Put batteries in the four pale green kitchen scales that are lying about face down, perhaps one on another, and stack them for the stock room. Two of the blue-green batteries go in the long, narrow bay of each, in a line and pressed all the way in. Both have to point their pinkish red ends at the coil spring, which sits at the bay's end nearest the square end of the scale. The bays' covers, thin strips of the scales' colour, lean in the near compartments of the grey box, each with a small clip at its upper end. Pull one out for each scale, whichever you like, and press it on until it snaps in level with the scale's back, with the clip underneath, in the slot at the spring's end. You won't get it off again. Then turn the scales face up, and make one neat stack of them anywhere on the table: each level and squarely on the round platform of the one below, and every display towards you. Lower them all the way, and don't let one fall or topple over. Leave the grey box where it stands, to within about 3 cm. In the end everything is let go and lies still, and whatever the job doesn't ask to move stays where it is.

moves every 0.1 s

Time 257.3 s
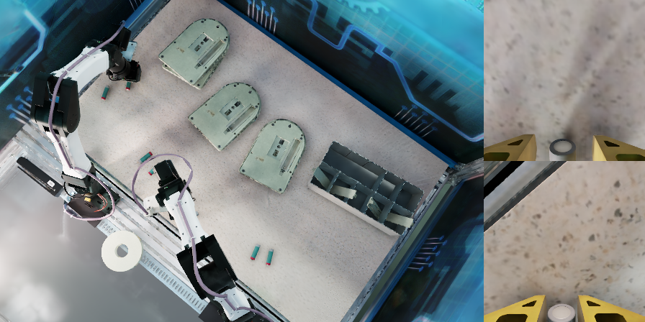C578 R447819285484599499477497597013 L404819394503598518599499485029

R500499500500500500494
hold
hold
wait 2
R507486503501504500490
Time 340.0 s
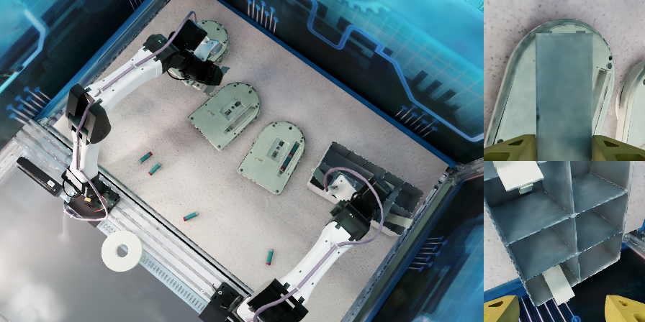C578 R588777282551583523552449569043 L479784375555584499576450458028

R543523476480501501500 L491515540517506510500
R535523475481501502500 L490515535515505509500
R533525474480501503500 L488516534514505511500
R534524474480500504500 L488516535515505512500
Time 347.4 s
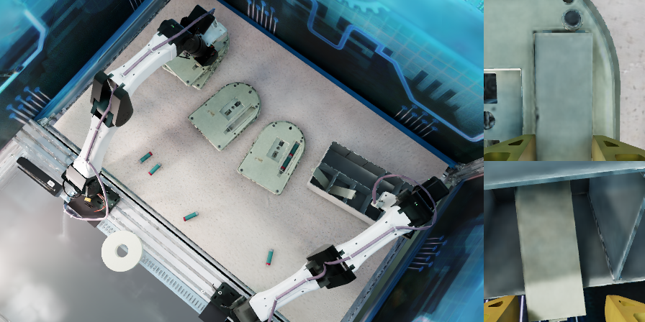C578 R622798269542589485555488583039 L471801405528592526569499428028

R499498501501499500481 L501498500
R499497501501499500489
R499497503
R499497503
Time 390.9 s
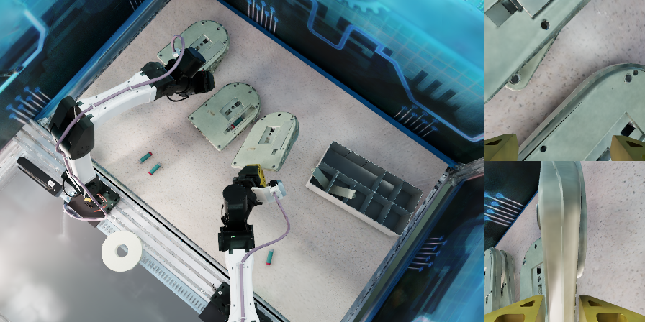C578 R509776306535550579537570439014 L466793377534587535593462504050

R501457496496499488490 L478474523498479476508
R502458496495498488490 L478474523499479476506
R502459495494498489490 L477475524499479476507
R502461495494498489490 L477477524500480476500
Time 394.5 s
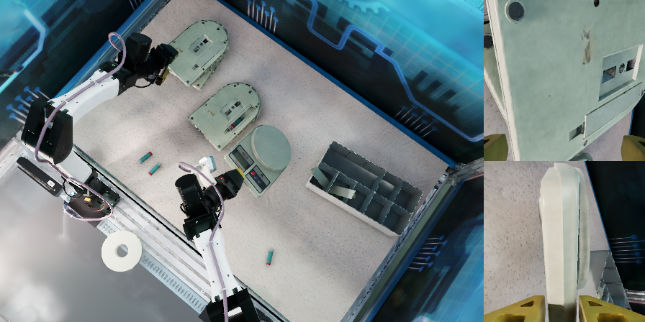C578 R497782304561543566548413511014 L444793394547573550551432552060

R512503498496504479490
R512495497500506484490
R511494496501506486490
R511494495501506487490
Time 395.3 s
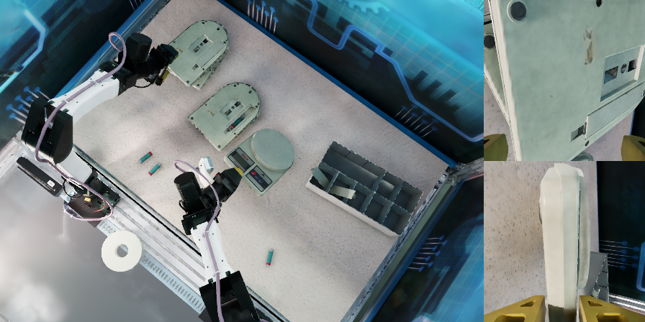C578 R497789306565541564533409526014 L443793394547573549551432552060

R511493495501506488490
R511489495503507489490
R511487495504507491490
R511486495505507491490
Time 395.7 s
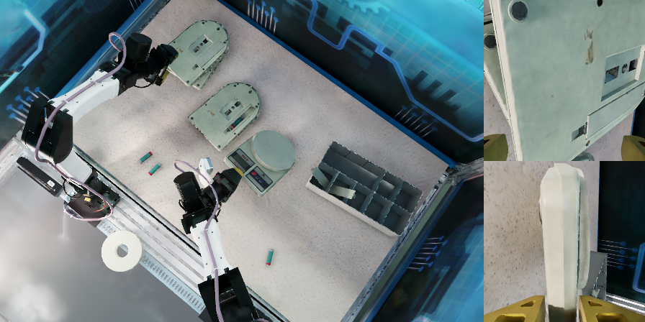C578 R497790305566541563530409528014 L443793394547573549551432552060

R511486495505507492490
R511486495505507492490
R510487495505507492490
R509488495504506493490
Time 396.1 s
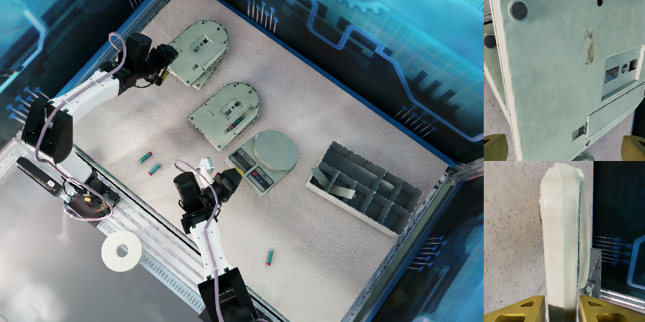C578 R498789305569538562527407526014 L443793394547573549551432552060

R508490496504505495490
R507493497502504496490
R505496497502502497490
R503498498
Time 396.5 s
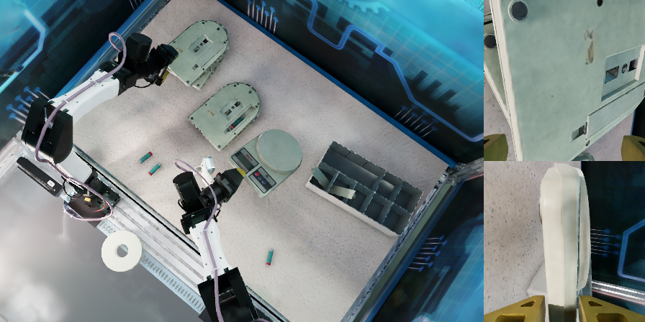C578 R499787305572533561525406522014 L443793394547573549551432552060

R502500498
R501501498
R500502498
R500501499
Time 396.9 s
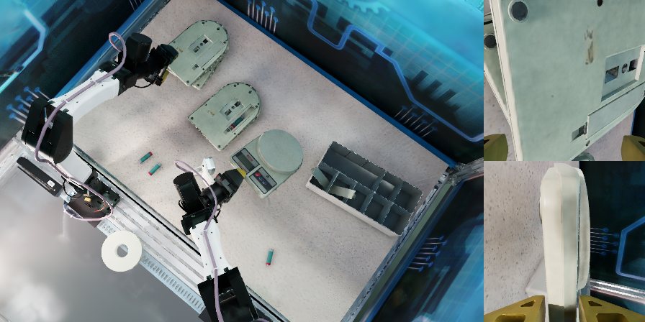C578 R500787304573532561524405522014 L443793394547573549551432552060

hold
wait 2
R498503496501496503490
R496506493503493504490
R495508492504492505490
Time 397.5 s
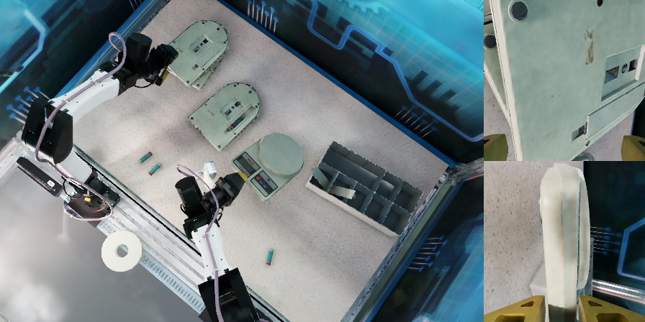C578 R501790301572533561522406524014 L443793394547573549551432552060

R492505498505492506490
R489502505506494506490
R488503507506495506490
R489501507505496505490
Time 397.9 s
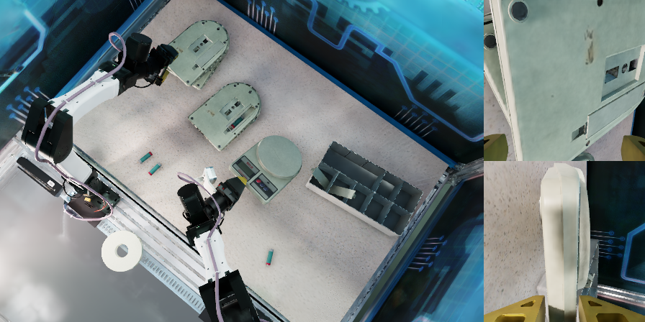C578 R500792300569532565523405522014 L443793394547573549551432552060

R491502506503496505490
R493502505501497504518
R494503505501497503518
R494503504500497503516
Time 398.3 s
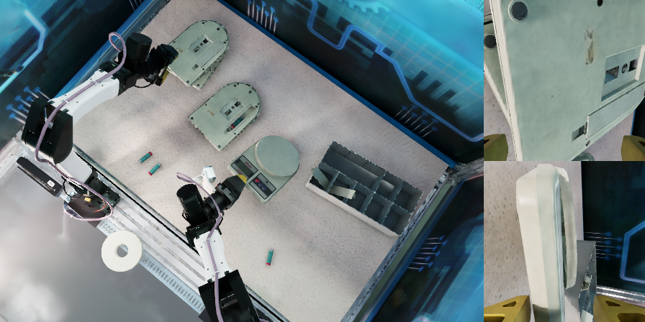C578 R500791301569530566524405518031 L443793394547573549551432552060

R494506503498496503500
R494507502497496503500
R495507502497496503500
R495507501497497503500
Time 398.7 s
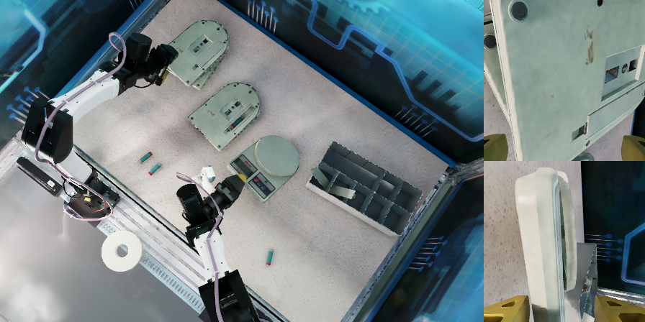C578 R499791301568530567525405518031 L443793394547573549551432552060

R496506501497497502500
R497505500498498501500
R499504499
R500503499
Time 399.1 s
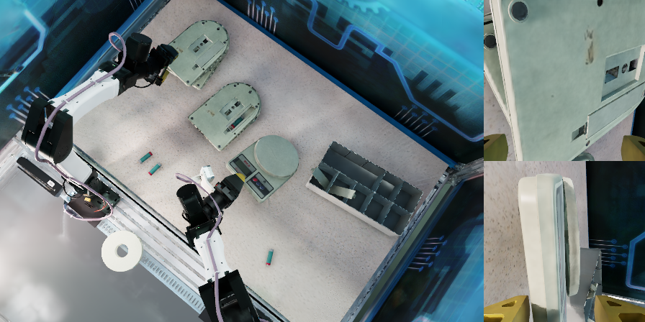C578 R498792302566532568526405519031 L443793394547573549551432552060

R500511498495500501500
R500520498492500503500
R500528499490500505506 L500509501
R500532500489500506506 L501517501
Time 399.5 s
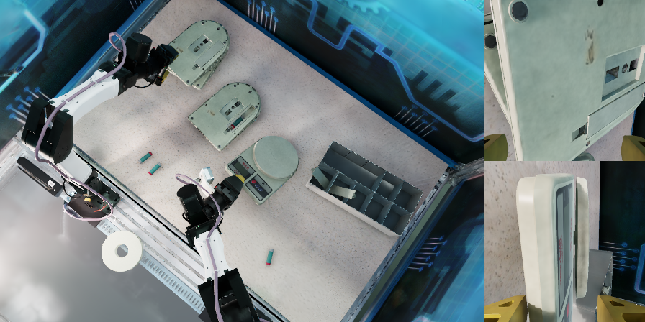C578 R497797301564539567528408526035 L443794394547574549551432553060

R499533501489500507506 L501525501501501500500
R500530502490501507500 L502529501
R502526503490502508500 L503518503
R504523503490502507500 L504506506504501499500
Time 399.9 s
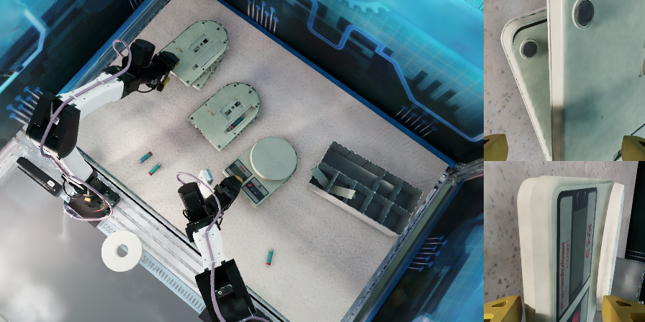C578 R495805301559550564534413537040 L443803393545576547553435555060

R503519500491502506500 L507498510505501498500
R500518496491502505500 L510498512504501498500
R496514491493502504500 L512499514503500498500
R493510488495503502500 L514497517503500498500
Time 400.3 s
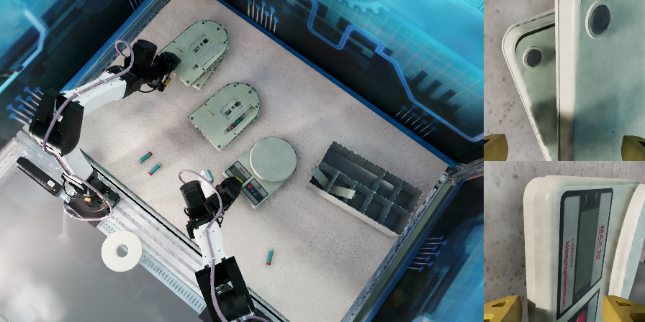C578 R495809299556557560538418542040 L443806394545577546554436555060

R493499488495503502500 L515490517505500497500
R493490490495503503500 L515488515505500497500
R497485491495503503500 L512489512505500497500
R499484491495502504500 L511490512504500497500
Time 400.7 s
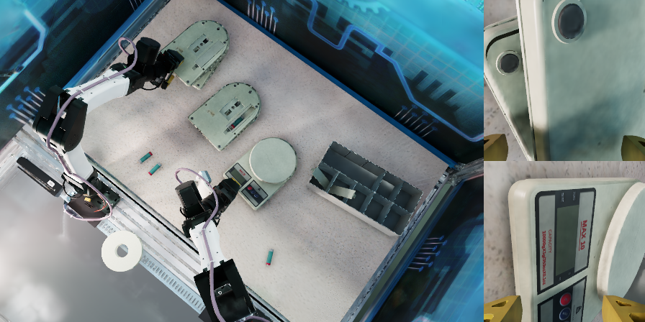C578 R493807298556560557541420544040 L445806396545576546554435554060

R499486490495501503500 L510490512504500497500
R498489491494501503500 L510489512504500497500
R498491492494501503500 L509489511504500497500
R498491492495501503500 L509490510504500497500
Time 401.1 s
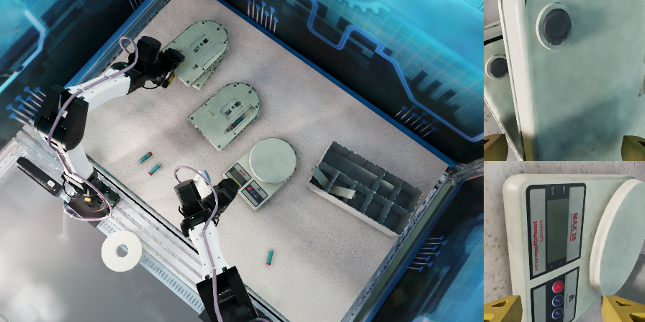C578 R492804297555563555543422546040 L446806397546576546554435554060

R498490492495501503500 L509491510504500497500
R498491493496501502500 L509491510504500497500
R499493494497501502500 L509491510504500497500
R500495495497500501500 L509491510504500497500
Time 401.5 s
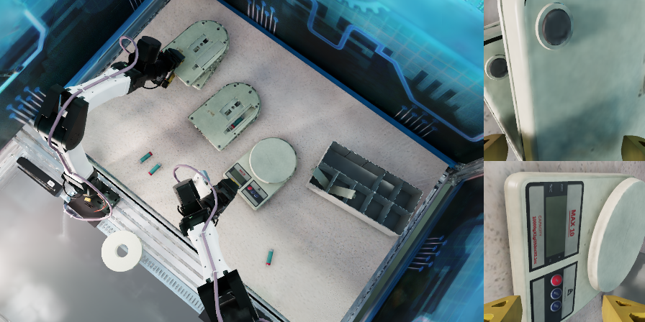C578 R491802296554565554544424548040 L446806397545576546554435554060

R500496495 L509491510504500497500
R500497496 L509491510504500497500
R500496497 L509491510505500497500
R500496497 L509491510505500497500
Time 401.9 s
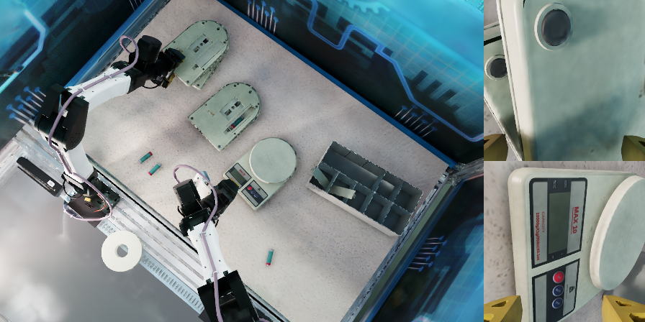C578 R491802295554566553544425549040 L446806397545577545554436554060

R500496498 L509491510505500497500
R500497499 L509491510505500497500
L509491510505500497500
L509491510505500497500
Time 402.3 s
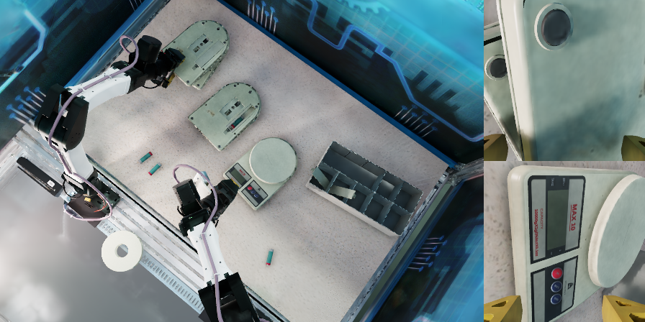C578 R491801295553566552544425549040 L446806397545577545554436555060

L509491510505500497500
L509491510505500497500
L509491510505500497500
R506493490500505505500 L509491510505500497500
R512486479499509509500 L509491510505500497500
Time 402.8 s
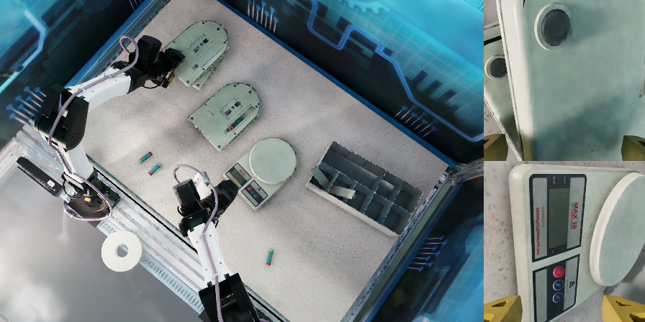C578 R491800294552567552547426548040 L446806397545577545554436555060

R518489469498514514500 L509491510505500497500
R522498463497517517500 L509491510505500497500
R525511459495519518500 L509491510505500497500
R525521455493519518500 L509491510505500497500
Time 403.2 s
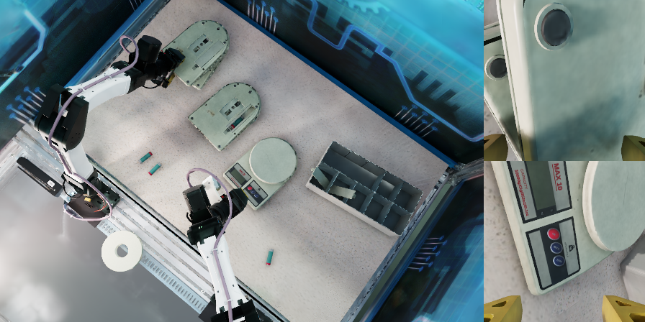C578 R497795286547575547566435537040 L446806397545577545554436555060

R524526452493519519495 L509491510505500497500
R522525453494519520495 L509491510505500497500
R520523454496519521495 L503494504503500498500
R518521456498519521500 L498497498501500499500
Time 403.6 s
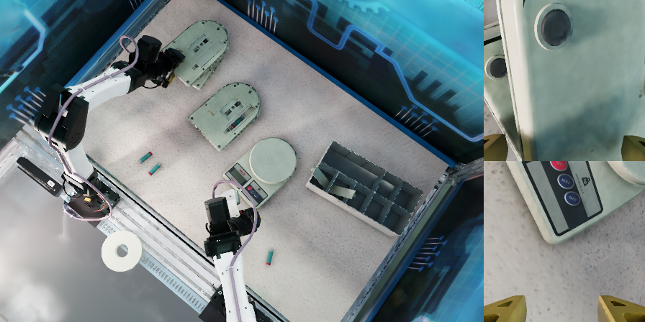C578 R505799273540584537584450523035 L446806397545577545554436555060

R517522456499519521500 L499491499503500498500
R516522457499518521500 L500485500505500497500
R515522457500517521495 L500485500505500497500
R514522458502516521495 L500485500505500497500
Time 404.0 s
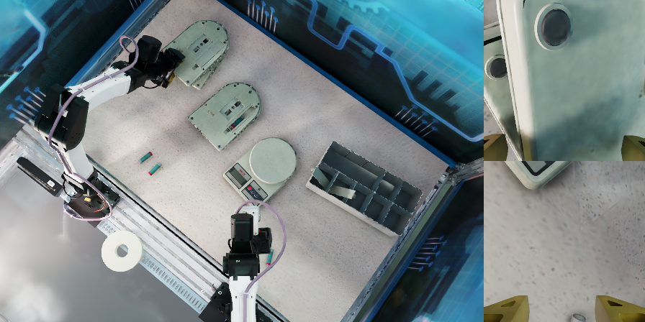C578 R512801261530589534595468500031 L446806397545577545554436555060

R511522461502515519500 L502486502505500497500
R507521466502512517500 L503488503505500497500
R503519473501507515500 L504489505504500497500
R498517482500502512500 L504489505504500497500
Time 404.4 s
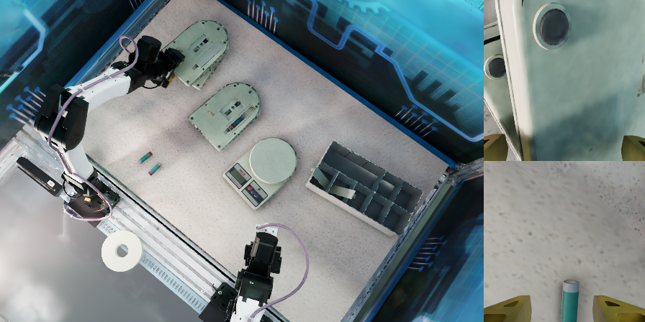C578 R518804251524590535596482480030 L446805397545576546554436554060

R497516485499500510500 L505490506504500497500
R496515486499499509500 L506490507504500497500
R498515485500500508500 L506491507504500497500
R498514486500500507500 L507491508504499497500
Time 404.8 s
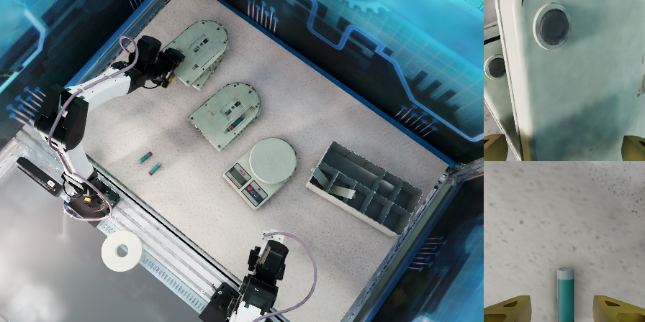C578 R519804248520591537596489474030 L446805397545576546554436554060

R497515487500499507500 L507491508504499497500
R496515488499499507500 L508492509504500497500
R496514488499499507500 L508492509504500497500
R495513490499498506500 L509492510504500497500
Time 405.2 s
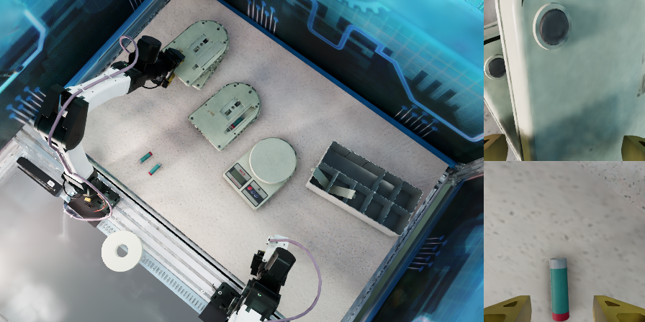C578 R521805245518591538595493470030 L446805397545576546554436554060

R495513493499497505500 L508492510504500497500
R493513495499496504500 L509492510504500497500
R493513496498495504500 L509492510504500497500
R494512496498496503500 L509492510504500497500
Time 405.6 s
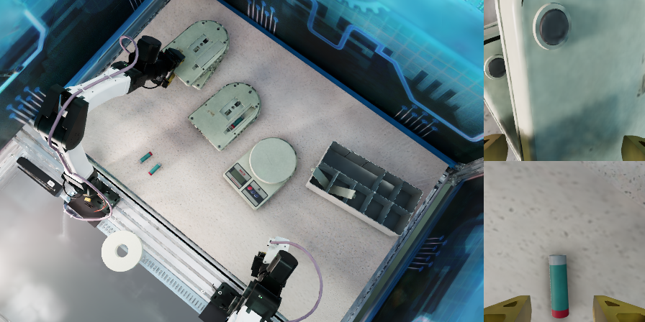C578 R520806245517591539595495470030 L446805397545576546554435554060

R494511496498496503500 L508492509504500497500
R494511496498497503500 L508492509504500497500
R496509497498497503500 L506492508504499497500
R497506499 L503496504
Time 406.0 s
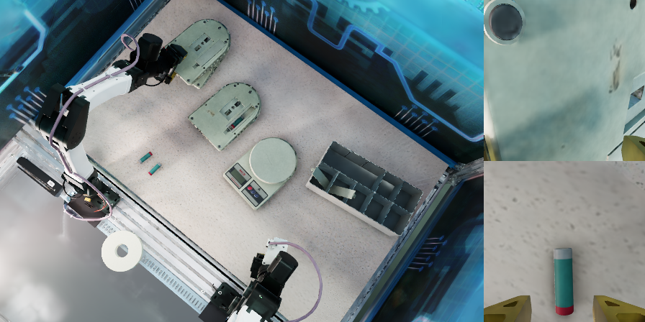C578 R519808244514591538596496472030 L449803399548573549552432551060

R499502500 L498502499
L498502499
L498501498
L498501498
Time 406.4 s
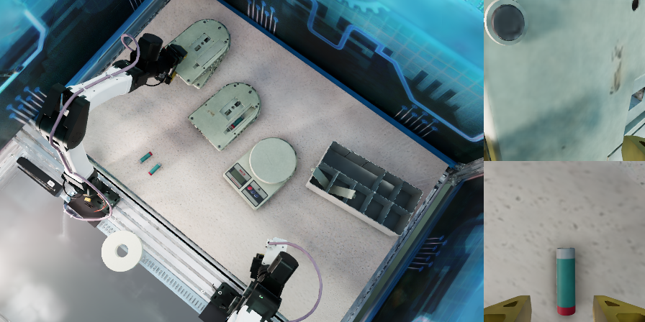C578 R519808244513591539596497474030 L449803400547573549552432552060

L499501498
L499501498
L499501498
L499501498
L499501498
L499501498
L499501498
